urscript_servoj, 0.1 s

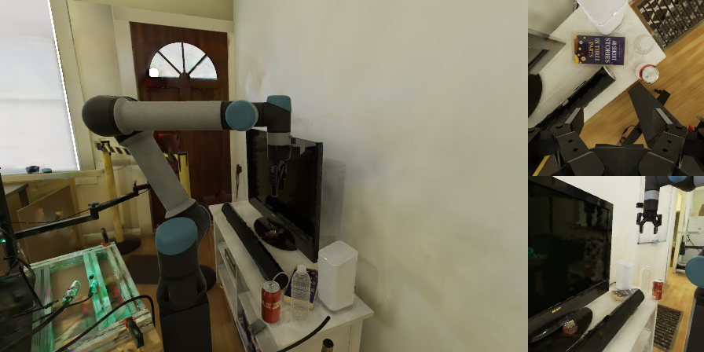R joints -206 -116 116 -90 -90 17, 333 -13 415, 0 -1 -100, -68 -73 1, 76. Camera -44 -722 676, 40 88 -25, 91 -42 0
servoj([-3.5898, -2.0287, 2.0207, -1.5657, -1.5779, 0.2974])
rq_move(26)

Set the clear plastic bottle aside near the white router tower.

servoj([-3.6791, -1.9993, 2.1229, -1.6949, -1.5696, 0.2176])
rq_move(93)
